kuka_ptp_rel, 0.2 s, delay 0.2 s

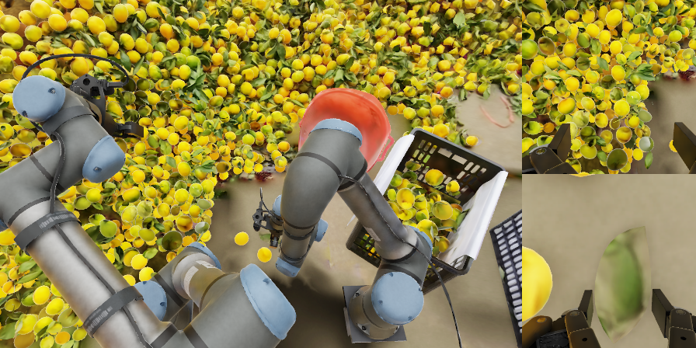R joints -32 -134 -137 7 92 -21, 322 -35 16, 2 10 -99, 98 -20 0, 53. L joints -46 -55 -110 -85 70 39, 378 376 609, 47 -2 -88, 0 -100 2, 87. Camera -159 30 1239, 55 -2 -84, -3 -100 0

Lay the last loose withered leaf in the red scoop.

R: PTP_REL {A1 -0.58, A2 1.90, A3 -0.22, A4 -1.75, A5 0.06, A6 -0.55}
R: GRIP(47.3)
